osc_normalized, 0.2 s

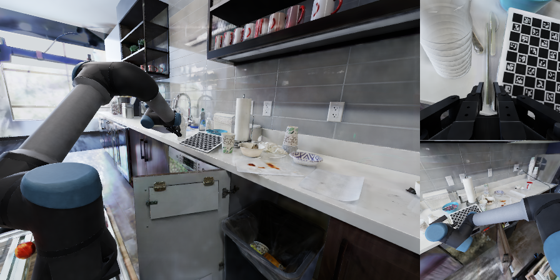R 610 631 63, 68 2 -74, 20 -97 16, 14. Camera 18 -424 294, 63 75 -22, 77 -64 3

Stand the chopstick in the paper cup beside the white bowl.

[0.021, 0.023, -0.021, 0.026, 0.026, 0.001, 0.68]
